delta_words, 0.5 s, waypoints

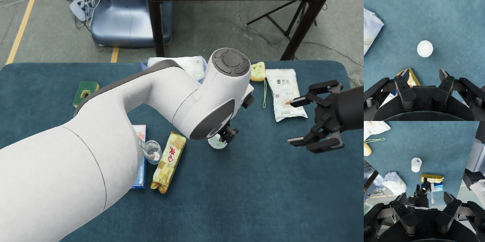R 240 510 213, -56 82 13, -22 0 -98, 85. L 84 690 266, 1 100 0, 68 -1 -73, 69. Camera 868, -1 92 39, 100 1 0

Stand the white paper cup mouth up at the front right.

R tipaway 0 L right 37 down 32 away 28 ccw 4 open 1
